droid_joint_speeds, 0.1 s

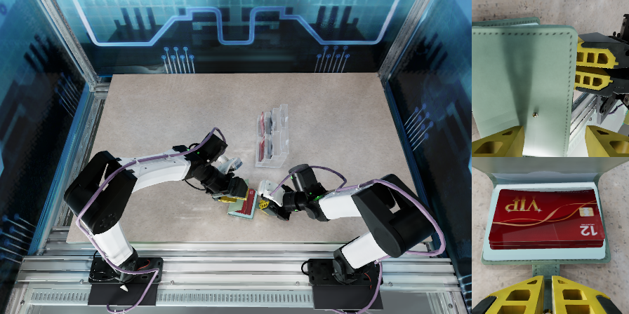R joints 29 86 18 17 -33 -37, 201 -87 16, 18 73 -66, 97 -23 2, 4. L joints -41 99 56 -25 40 -35, 197 -10 74, -22 -66 -72, -17 -70 70, 44. Camera -169 -12 933, 51 1 -86, 1 -100 -1

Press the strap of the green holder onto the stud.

[0.00, 0.00, 0.00, 0.00, 0.00, 0.00, 0.95, -0.05, 0.04, 0.03, 0.02, -0.03, -0.05, 0.53]
